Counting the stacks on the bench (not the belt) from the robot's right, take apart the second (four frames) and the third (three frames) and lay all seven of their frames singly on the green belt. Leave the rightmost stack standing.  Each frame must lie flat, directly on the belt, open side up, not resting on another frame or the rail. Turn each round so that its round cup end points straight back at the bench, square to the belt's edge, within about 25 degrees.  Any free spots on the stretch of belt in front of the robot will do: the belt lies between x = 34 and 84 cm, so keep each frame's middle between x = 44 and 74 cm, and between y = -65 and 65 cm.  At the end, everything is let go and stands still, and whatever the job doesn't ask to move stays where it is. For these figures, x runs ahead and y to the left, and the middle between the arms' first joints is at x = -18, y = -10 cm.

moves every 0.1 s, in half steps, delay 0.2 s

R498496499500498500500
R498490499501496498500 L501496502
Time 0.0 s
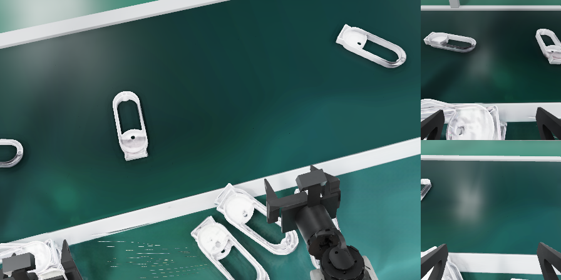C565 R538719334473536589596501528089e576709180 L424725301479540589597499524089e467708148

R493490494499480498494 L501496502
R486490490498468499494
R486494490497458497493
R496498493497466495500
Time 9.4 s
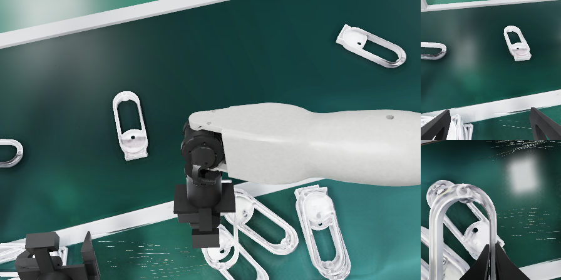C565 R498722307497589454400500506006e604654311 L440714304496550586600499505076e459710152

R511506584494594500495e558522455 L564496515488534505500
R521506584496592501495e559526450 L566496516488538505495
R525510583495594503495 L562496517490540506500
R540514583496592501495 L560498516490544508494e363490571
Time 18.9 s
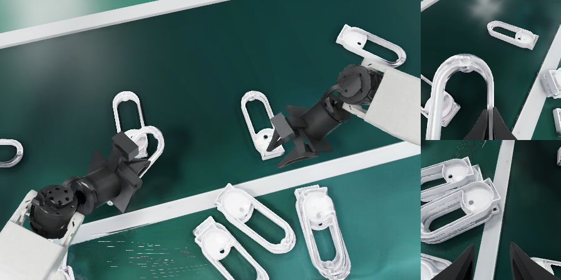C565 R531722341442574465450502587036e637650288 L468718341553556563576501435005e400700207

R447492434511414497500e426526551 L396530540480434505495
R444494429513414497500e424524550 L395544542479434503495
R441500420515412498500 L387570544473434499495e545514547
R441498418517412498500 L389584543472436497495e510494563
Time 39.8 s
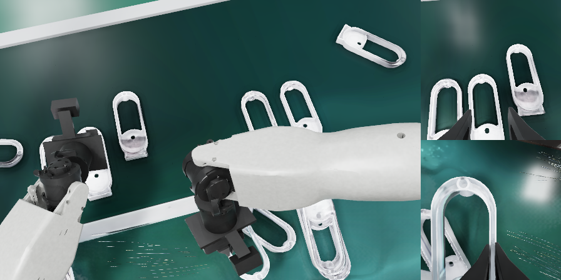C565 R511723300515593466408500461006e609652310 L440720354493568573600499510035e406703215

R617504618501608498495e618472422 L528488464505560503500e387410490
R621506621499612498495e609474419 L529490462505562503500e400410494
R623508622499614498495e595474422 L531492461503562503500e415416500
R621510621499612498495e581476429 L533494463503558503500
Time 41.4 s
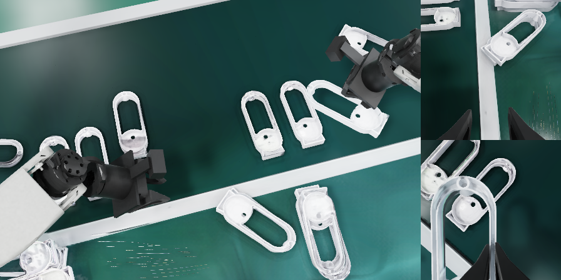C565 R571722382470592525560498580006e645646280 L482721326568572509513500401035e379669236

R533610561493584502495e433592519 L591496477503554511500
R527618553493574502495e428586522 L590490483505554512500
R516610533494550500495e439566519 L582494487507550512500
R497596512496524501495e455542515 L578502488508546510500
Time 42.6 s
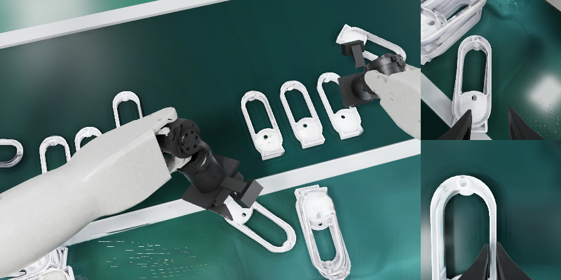C565 R581753397491593534597500525014e630666286 L513724318547583470444501417035e403666267

L501504496
L501504496
hold
hold
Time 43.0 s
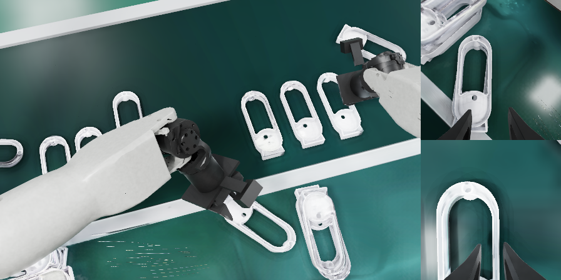C565 R581752398491593536597500525022e630665286 L513724318547583470444501417035e403667267

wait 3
R502490501500500500505 L520522487
R502478501500500500505 L542544474
R501444496506500502508 L558568460
R504414493510500503506 L565586451
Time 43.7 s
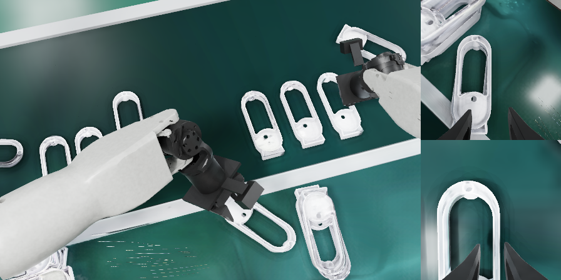C565 R581751397491593536597500525025e631664286 L514726317546583470444501417035e405669267

R507394488517500505508e566438470 L547580465
R519394482524500504506e571432461 L528568481
R520424480520500503500 L512544495
R517458484512500503500 L501526504e513520491
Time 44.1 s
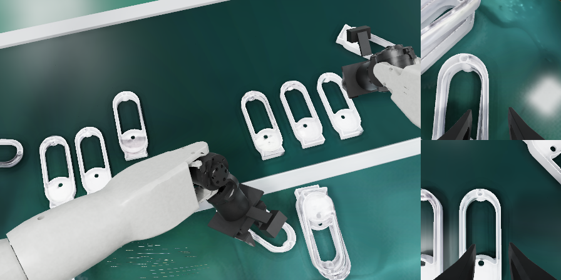C565 R580735396488589544597500526034e638658282 L525742309546583468443499418035e412676265

R506490491 L501508504500500500465e508512494
R499506489 L502502501500500500465
R493504494 L502500499500502500479
R494502498 L502498499501500498495
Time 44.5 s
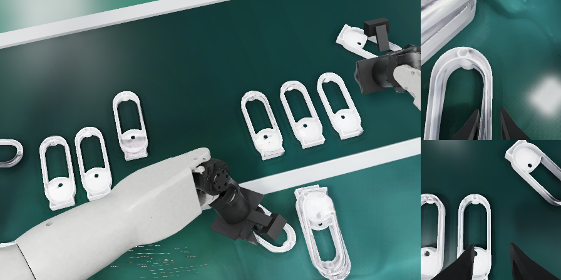C565 R583726394488585551597499525036e645651278 L525746310546583470444500417013e414679264

R496502499 L501500498501500498495
R496502499 L500500500500500500495
L497494495
L492488490
L488468484
L482450481
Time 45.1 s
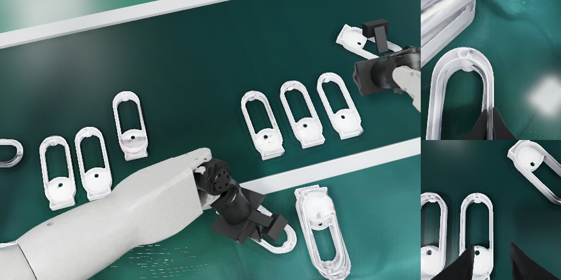C565 R583726394487585551597499525036e645651278 L525746309546583469444501417005e413679264

L485436486
L488428497
L493438502
Re503488505 L496454501
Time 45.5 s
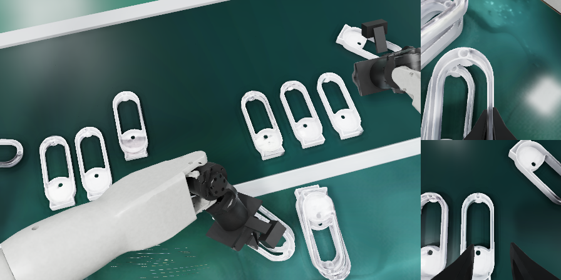C565 R582727394487585551597500526036e645651278 L523738305545583468444499417005e409677263

Re503488505 L496478501e497500497
R503492505 L498492501e500506494
R506486510
R506498502
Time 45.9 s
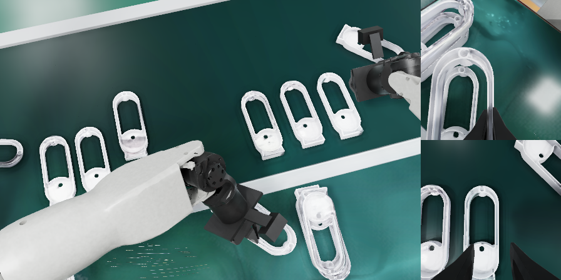C565 R581729392486586549597501526036e645650278 L522729306546583469444500417005e407674264

R503508495
R501506496
hold
hold
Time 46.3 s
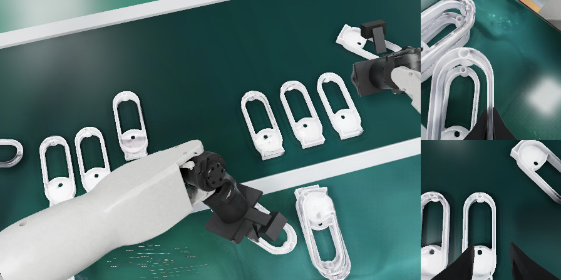C565 R582727393486585550597500526036e645650278 L522729306546583469444501417005e407675263

hold
hold
hold
hold
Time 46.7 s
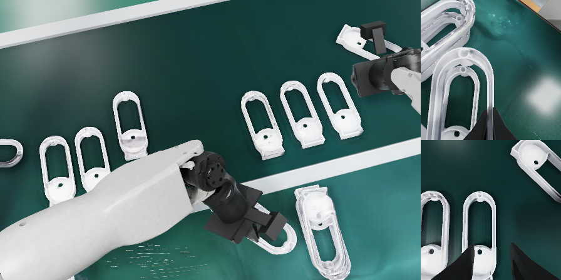C565 R582727393487585550597500526036e645650278 L522729306546583469444500417005e407675263

hold
L498470501499496498495
L497440505497492497495
L489438524495470488495
L483452547494452482495
L472484550493440480495
L472514526492454485495
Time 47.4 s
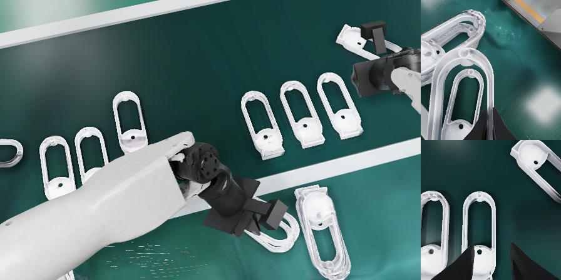C565 R582727393487585550597500526036e645650278 L522718309554580474455501411005e404675261

L478520519492454483495e489554425
L486508521494460484495
L481498547500438477495
L469506560500420475495
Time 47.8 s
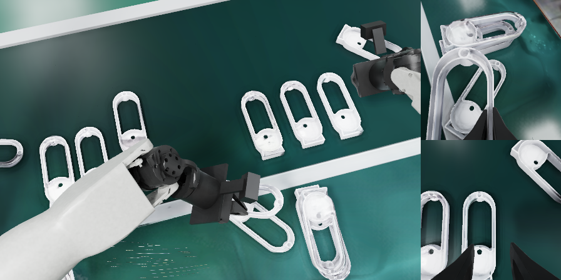C565 R582727393487585550597500526036e645650278 L517719317569572492488501401005e399682248

L458508572503406474495e537594371
L455512577503398474495e566606362
L450512586504388478495e598614367
L443508598505378481495e634618372
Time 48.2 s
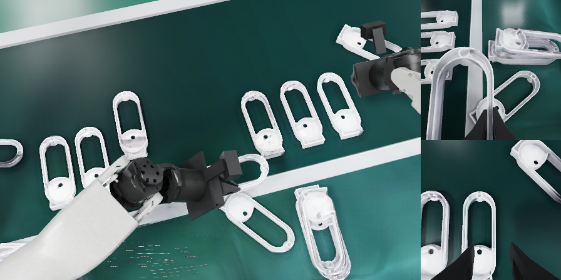C565 R582727393487585550597500526036e645650278 L513717327574563522526503404005e401692235

L434510607502372486495e666616391
L427514609498368491495e698610410
L423522608488370497495e726598438
L425528602481378501495e746580469
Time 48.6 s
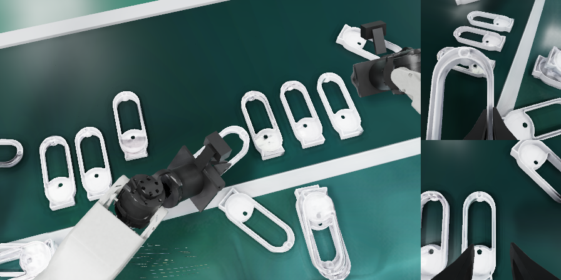C565 R582727393487585550597500526036e645650278 L508717340561557555565504424005e413703224

L427548603470384504495e757556500
L417566610463382507495e734530540
L419596611453386506495e737508566
L427620609445390504495e741486589
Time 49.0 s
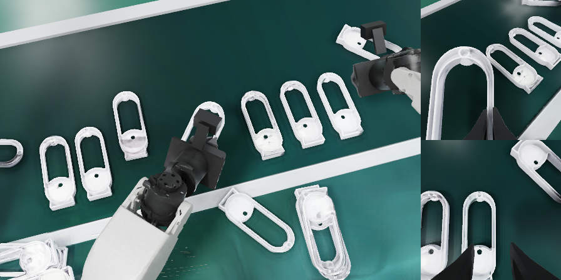C565 R582727393487585550597500526036e645650278 L501718353532558575592501460005e435713220

L439640597444400501495e720472598
L450656588443408497495e699458607
L468652566449426497495e654458597
L488642546460444495495e611462581
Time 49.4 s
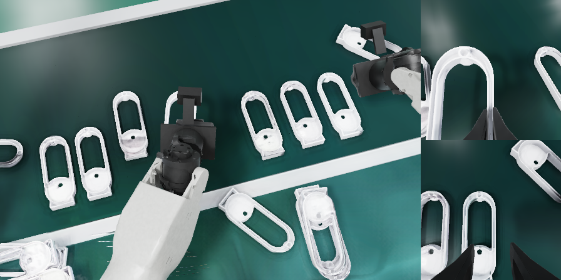C565 R582727393487585550597500526036e645650278 L491728366503569573600499497005e455713227

L505614526472466497495e565470557
L516574510485486496495e522484533
L507526504
L495508505
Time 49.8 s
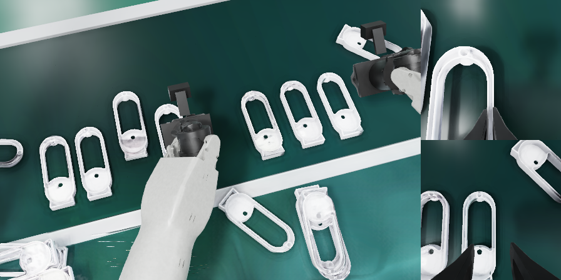C565 R582727393487585550597500526036e645650278 L487749373486582556597500525005e470709237

L495500505501498502518
L495498505501498502518
L497498503502500501514e491500504
Le489500503
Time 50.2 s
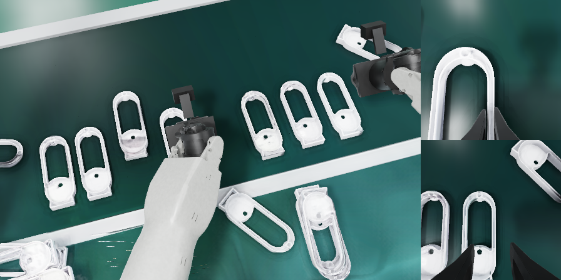C565 R582727393487585550597500526036e645650278 L488751373486582555597500525014e470709238

L495498503
L497500503
hold
hold
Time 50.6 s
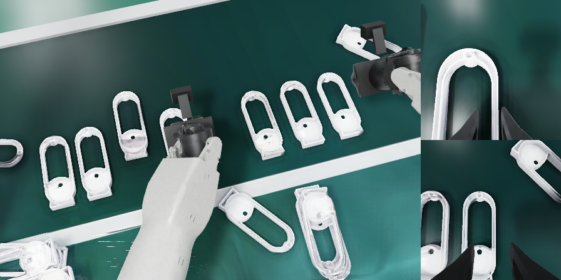C565 R582727393487585550597500526036e645650278 L487752374486582556597500525022e469709238

hold
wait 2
L501464498
L500426500
L509408498504508499500
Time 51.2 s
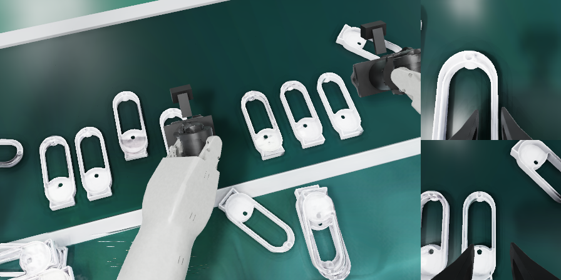C565 R582727393487585550597500526036e645650278 L487751374485582555597500525022e469709239

L513410497508514500500
L514430479514532502514
L514444464522546504514e362516467
L508460446528562503508e293506463
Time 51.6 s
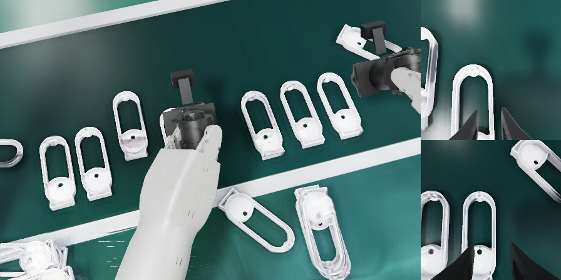C565 R582727393487585550597500526036e645650278 L489734374489580559598500519025e467709238

L506460438533576501500e243478468
L517456428536594495500e210446478
L530450413541612492500e191416487
L539462394538626489500e189390495
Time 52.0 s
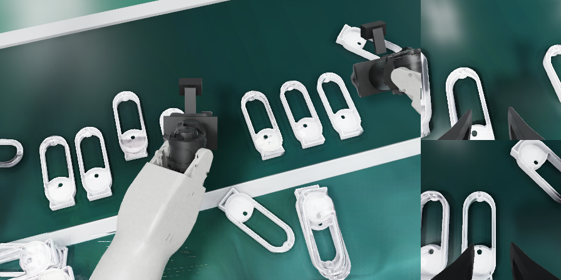C565 R582727393487585550597500526036e645650278 L492729369504573568600499495035e448710234

L539476376534640488500e198370500
L538486359528652489500e217356511
L533494345523662492500e244348527
L526500335513668497500e279342544
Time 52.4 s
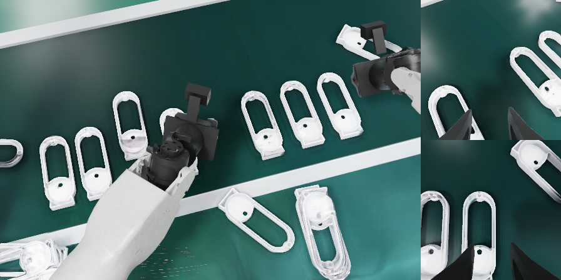C565 R582727393487585550597500526036e645650278 L499724365530562573593497464035e426705235

L515506330507670506500e321346564
L503508333500668516500e366350584
L500510338495666526500e409358602
L494514345494660538500e446366618
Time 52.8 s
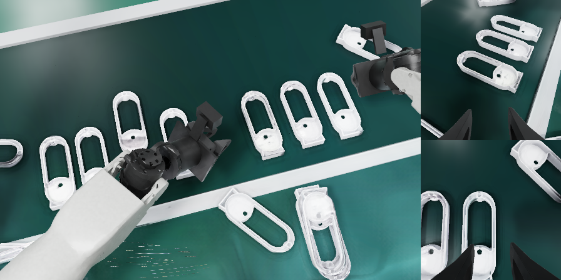C565 R582727393487585550597500526036e645650278 L508722353566554552562499422035e406693240

L491512355496656547500e480372629
L489516364501652556500e507382635
L491520378507648560500e532390637
L492526398512630557500e546408622
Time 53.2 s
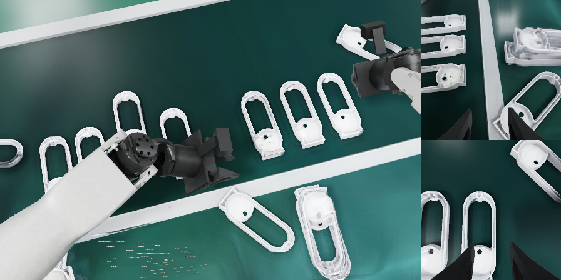C565 R582727393487585550597500526036e645650278 L513723337579561508509502400035e400680251

L495530420515612554500e553426605
L495522451514578539500e544450574
L504508485509540519500e530474541
L506496500503510503500
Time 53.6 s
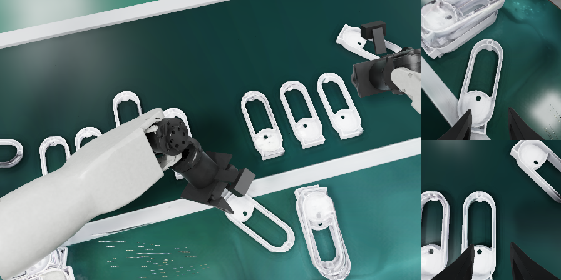C565 R582727393487585550597500526036e645650278 L513729321551580468447500415035e404669266

L495502503
L493502502
hold
hold
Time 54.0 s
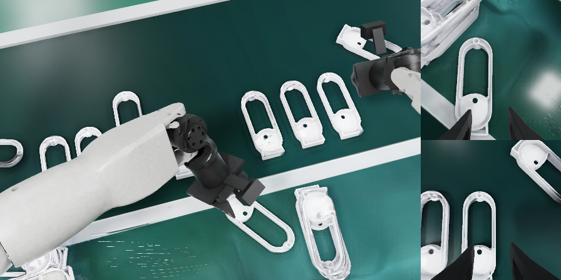C565 R582727393487585550597500526036e645650278 L514728320544583466438501422035e407666270

hold
L516522486
L533542471
L531540469498502501500
L534546466
L534550474
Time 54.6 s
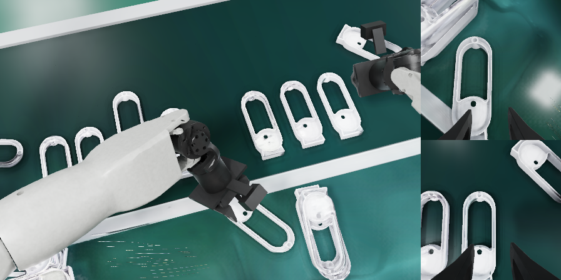C565 R582727393487585550597500526036e645650278 L516733317544583466438500422035e409668270

L535556476e531546484
L531560477501502498500e532548480
L526570474
L512550485
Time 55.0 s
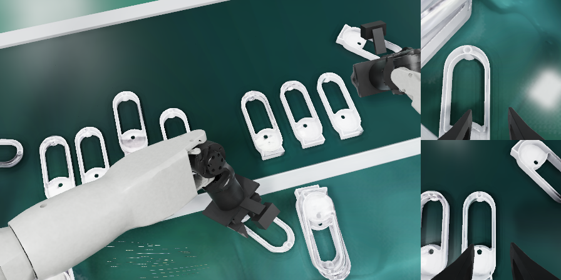C565 R582727393487585550597500526036e645650278 L522742313543583465437500422035e413674268

L505528495
L504508501500500500465
L503500505502500501465e505508495
L503496503500500500480e503508495
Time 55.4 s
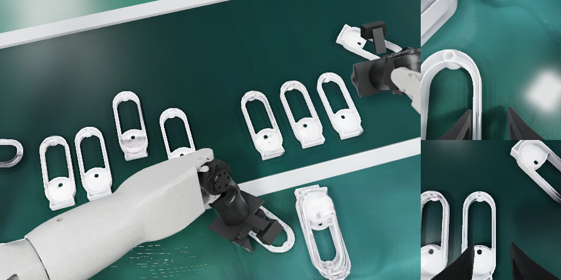C565 R582727393487585550597500526036e645650278 L524752309543583464437499423028e417679266

L504498501501500498495
L503500495498500499495
L503500497500500500495
L500492494
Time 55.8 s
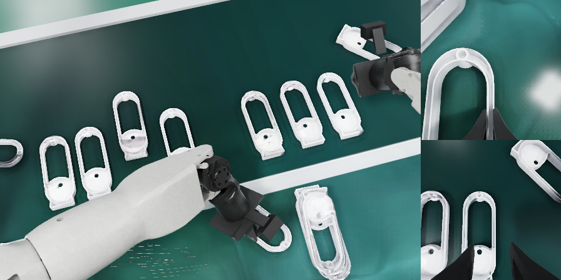C565 R582727393487585550597500526036e645650278 L524751312543583466437501422006e417680265

L494484490
L488458484
L480438482
L480418489
L485408500
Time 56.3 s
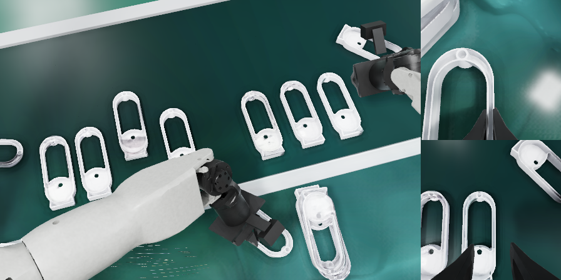C565 R582727393487585550597500526036e645650278 L524747308543583465437500423006e415679265

L493424504e481484501
L495446503e488492499
L498478499
L495498495
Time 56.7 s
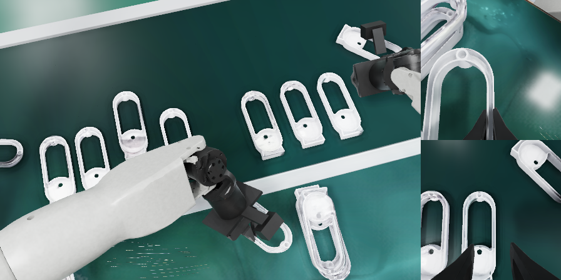C565 R582727393487585550597500526036e645650278 L522731308543583466437501422006e409675265

L495502497
hold
hold
hold
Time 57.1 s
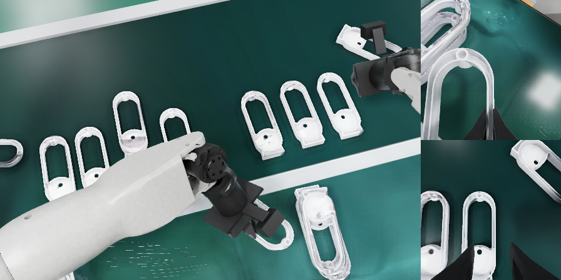C565 R582727393487585550597500526036e645650278 L522729308543583466437501422006e409674265

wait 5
L498472506498496499495
L495444509499494498495
L483446533498482493495
L467458560496468491495
L445486583493450488495
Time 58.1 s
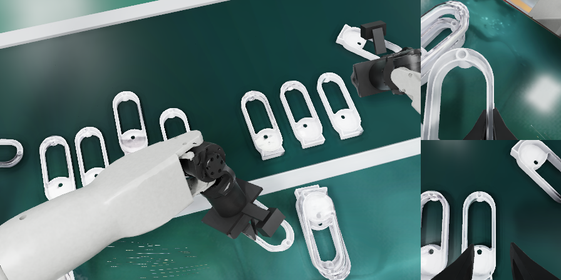C565 R582727393487585550597500526036e645650278 L521724307545582465439499420006e407674264

L430506597492438485495
L419516601492432483495
L417516600492430483495e479544432
L415512599496430484495e488546435
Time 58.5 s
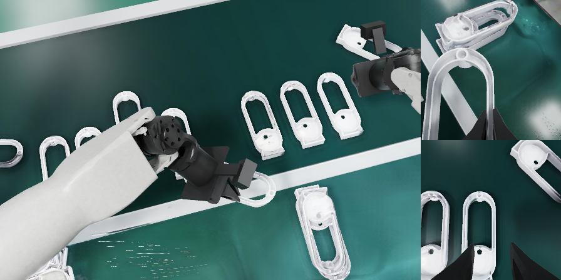C565 R582727393487585550597500526036e645650278 L512719325563576482471501404006e401675258

L417514600498430485495
L415516593499432489495
L411514594500432494495
L406510595499432496495
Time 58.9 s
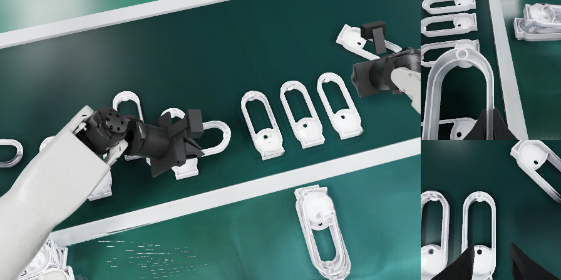C565 R582727393487585550597500526036e645650278 L495718347572568516521501402006e398683246

L404510594499432498495
L405508593496434501495
L408508589494434500495
L403512590491434502495e571536519
